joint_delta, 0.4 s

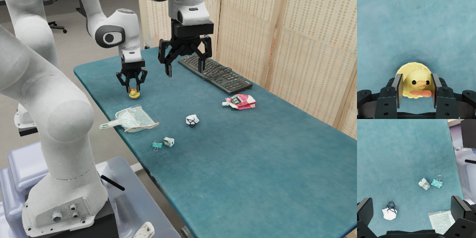R joints 12 -34 -2 -150 -1 116 66, 355 -192 308, 0 0 -100, -98 18 0, 85. L joints 1 1 -4 -168 -2 168 54, 327 239 47, -1 -1 -100, -99 16 1, 30. Camera -1 -862 677, 37 73 -57, 89 -45 0

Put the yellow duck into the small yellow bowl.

R500500500500500500500501 L500520505505513522492470
